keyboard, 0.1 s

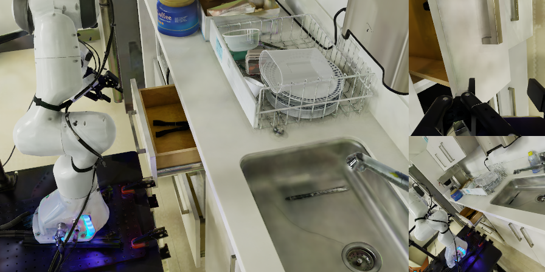R -340 1191 1535, 63 75 17, -76 65 -1, 67. Camera 1139, 0 67 74, 100 0 0

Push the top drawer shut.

> d6 f21 w1 k1 q1 l1 x1
